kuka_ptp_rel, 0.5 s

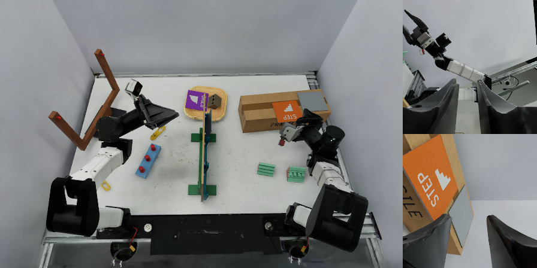R joints -23 69 26 28 -39 -82, 371 -371 177, 93 30 -19, 26 -22 94, 40. L joints -8 77 40 68 58 -102, 277 103 350, 33 -90 27, -34 15 93, 23. Camera -161 5 959, 51 1 -86, -1 -100 -2

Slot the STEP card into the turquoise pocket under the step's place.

R: PTP_REL {A1 -4.78, A2 23.31, A3 -4.36, A4 22.09, A5 -8.41, A6 -9.23}
R: GRIP(40.4)
L: GRIP(23.8)
